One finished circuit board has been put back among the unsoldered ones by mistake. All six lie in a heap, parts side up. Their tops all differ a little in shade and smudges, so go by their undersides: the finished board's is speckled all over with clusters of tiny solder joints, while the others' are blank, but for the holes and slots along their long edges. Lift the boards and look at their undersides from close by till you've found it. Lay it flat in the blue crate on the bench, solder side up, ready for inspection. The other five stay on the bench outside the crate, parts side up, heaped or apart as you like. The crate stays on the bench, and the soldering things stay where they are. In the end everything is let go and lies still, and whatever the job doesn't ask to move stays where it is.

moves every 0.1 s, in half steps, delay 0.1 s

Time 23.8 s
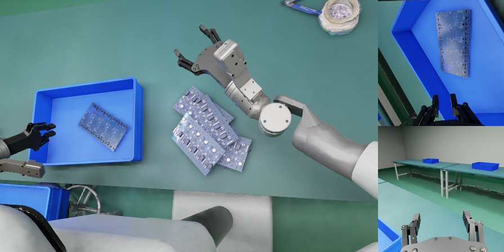C570 R463634334435492575576499565071e565607240 L345673297534579552456562435021e332603184

hold
hold
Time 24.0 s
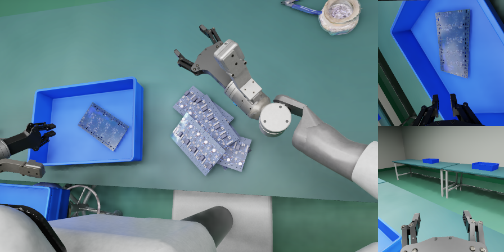C570 R463634334435492575576499565071e565607240 L345673297534579552456562435021e332603184

hold
hold
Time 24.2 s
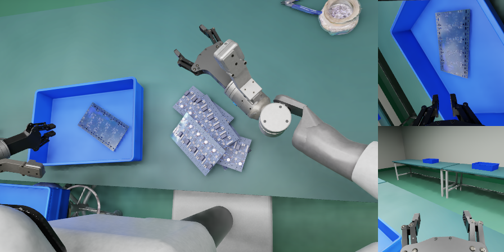C570 R463634334435492575576499565071e565607240 L345673297534579552456562435021e332603184

hold
hold
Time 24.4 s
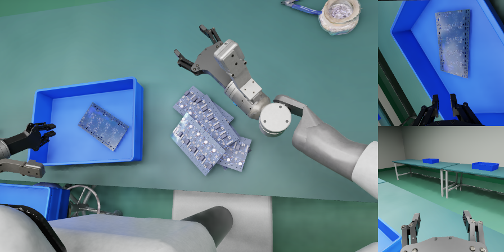C570 R463634334435492575576499565071e565607240 L345673297534579552456562435021e332603184

hold
hold
